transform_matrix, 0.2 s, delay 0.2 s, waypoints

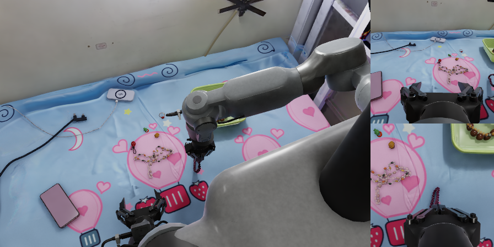R 367 -2 50, 0 0 -100, -18 -98 0, 4. L 302 218 130, 81 -11 -57, -13 -99 1, 89. Camera -52 227 1041, 49 -21 -85, -39 -92 0
right matrix: 0.983 -0.183 -0.001 0.367 -0.183 -0.983 -0.004 -0.002 0.000 0.004 -1.000 0.050; gripper: 0.004
left matrix: 0.568 -0.128 0.813 0.302 -0.061 -0.992 -0.114 0.218 0.821 0.015 -0.571 0.130; gripper: 0.089

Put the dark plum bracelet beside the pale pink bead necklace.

right matrix: 0.984 -0.180 -0.002 0.369 -0.180 -0.984 -0.005 -0.002 -0.001 0.005 -1.000 0.039; gripper: 0.000
